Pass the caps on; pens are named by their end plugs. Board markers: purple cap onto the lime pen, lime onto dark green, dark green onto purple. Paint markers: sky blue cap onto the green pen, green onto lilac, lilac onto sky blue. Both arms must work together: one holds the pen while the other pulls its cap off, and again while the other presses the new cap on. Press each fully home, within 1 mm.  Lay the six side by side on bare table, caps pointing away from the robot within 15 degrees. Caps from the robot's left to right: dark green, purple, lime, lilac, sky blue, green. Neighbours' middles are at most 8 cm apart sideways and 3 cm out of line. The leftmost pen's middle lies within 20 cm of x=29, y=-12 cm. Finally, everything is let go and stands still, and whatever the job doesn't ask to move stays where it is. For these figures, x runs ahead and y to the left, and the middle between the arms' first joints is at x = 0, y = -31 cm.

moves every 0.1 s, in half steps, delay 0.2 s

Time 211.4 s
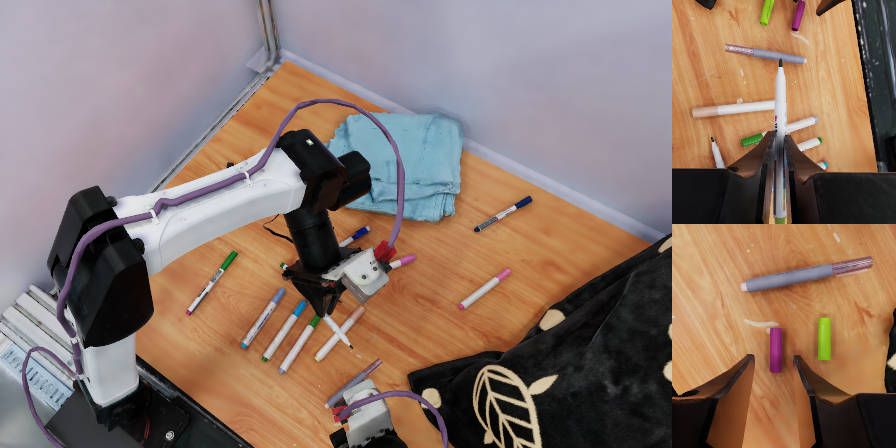C564 R508684250467572561589501547030 L497660286529568433431466436009

R500528500
R500538500
R499542506
R495532510
R494518516505502504500
R494506516508502505500
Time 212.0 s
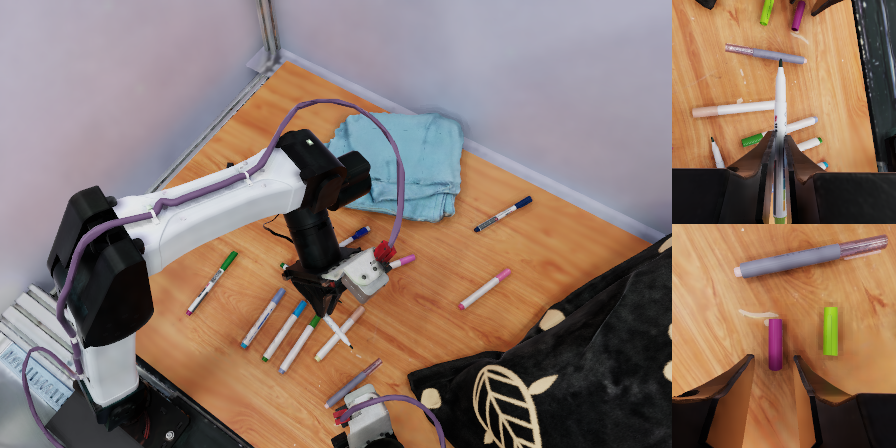C564 R509689248469574560589501546030 L497660286529568433431466436009

R496506512
R498504508
R498504508
R499506506
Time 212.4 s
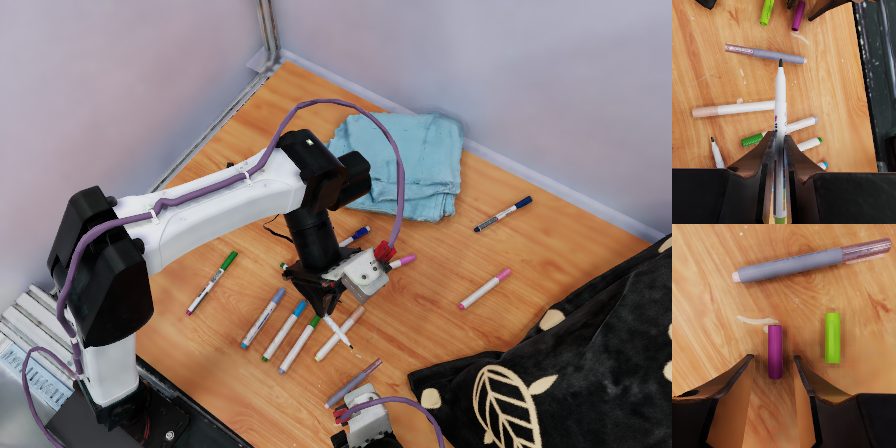C564 R509690249468572561589501546030 L497660286529568433431466436009

R499506506
R499506506
R501506502
R502506499
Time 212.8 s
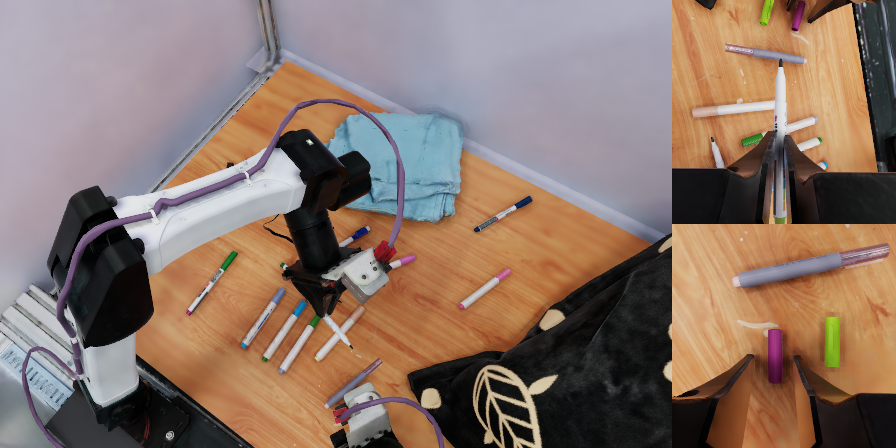C564 R508690250467571562589501545030 L497660286529568433431466436009

R504506495
R504506495
R503506493
R503506493
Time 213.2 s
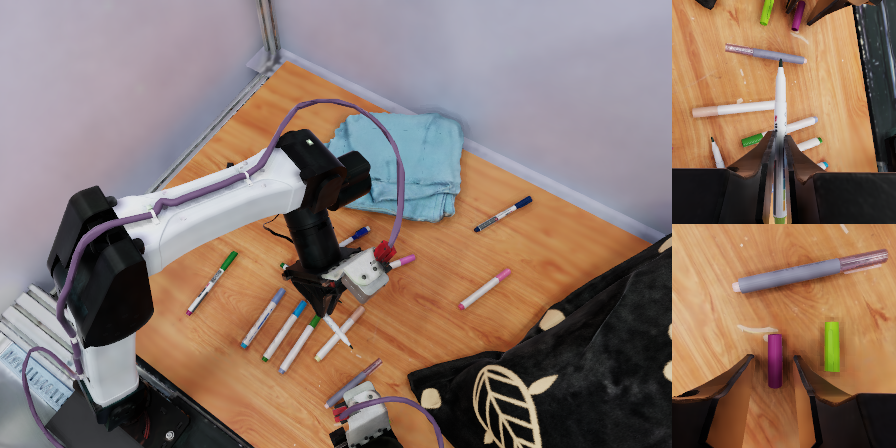C564 R508690251467570563589501545030 L497660286529568433431466436009

R503506493496500498470
R504506495496500498470
R501504494494500499480
R500504493496498500491
R500504493496498500491
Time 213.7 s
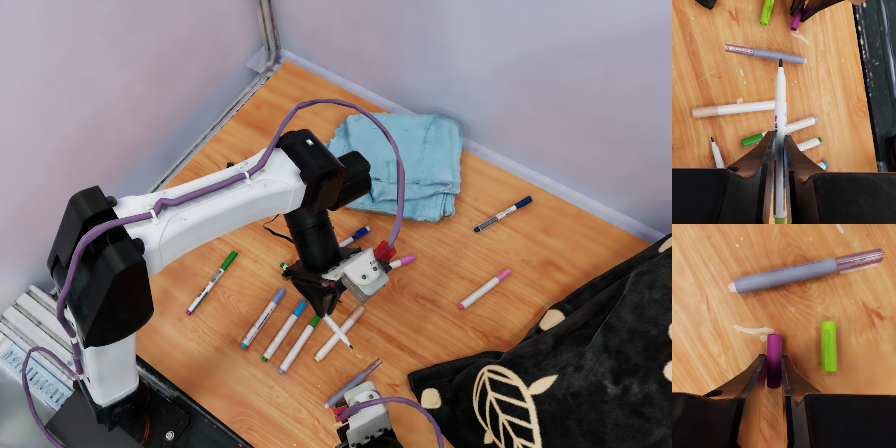C564 R508690251468570564590500545011 L497660286529568433431466436009

R500504493496498500491
R500486493
R500466493
R502424499498496494491
R502382511508494490491
R500366545528486473491
R502370567544478458491
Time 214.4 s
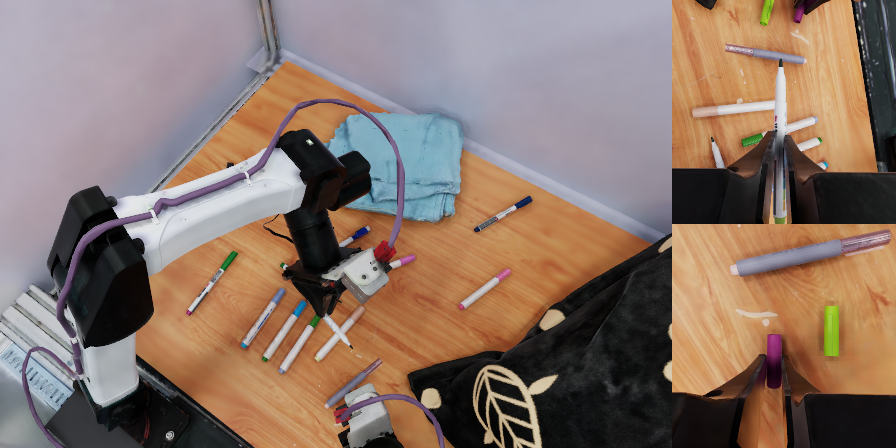C564 R509689248469575559589501545011 L497660286529568433431466436009

R512402575553470438491
R520422580558468428491
R521426586561468428491
R516416592563470434491
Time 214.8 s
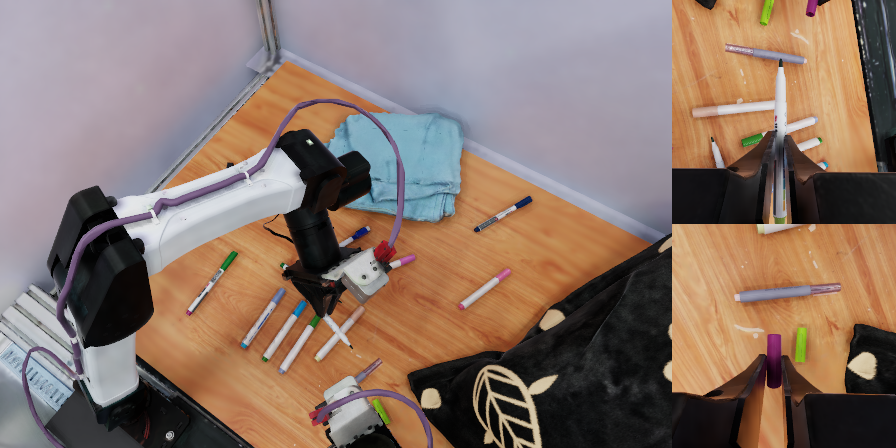C564 R509675254475572565582480554011 L497660286529568433431466436009

R497410596561476450491
R485410597555482463491
R473418588545488478491
R466420578539494490491
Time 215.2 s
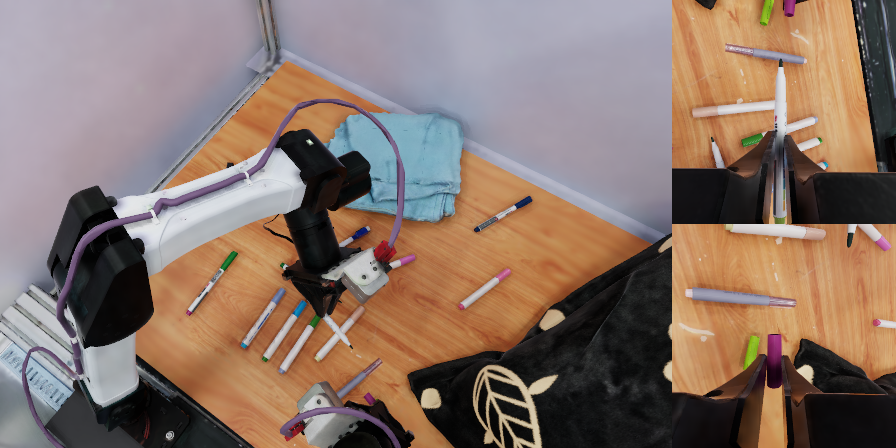C564 R513673260485568572561449561011 L497660286529568433431466436009

R471422563533498500491
R474426549531500504491
R481432541528500506491
R483436537526502507491
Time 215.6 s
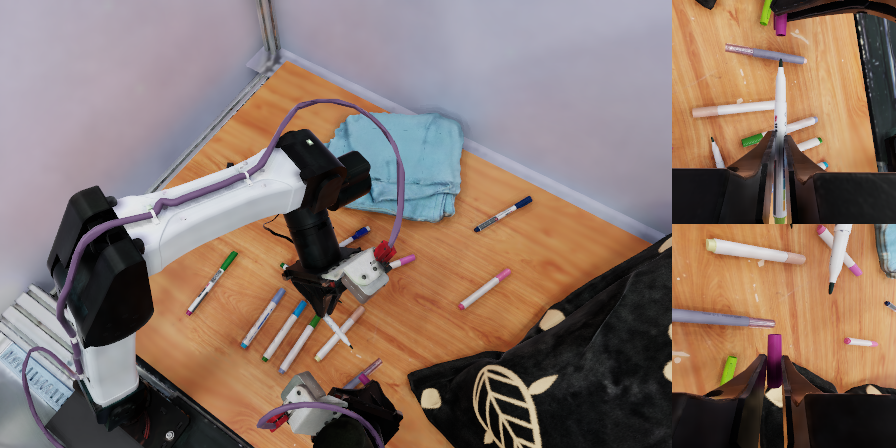C564 R511671266487564576552440560011 L497660286529568433431466436009

R483438537526500507491
R485438536526502507491
R483442532523502507491
R487452525519502507491
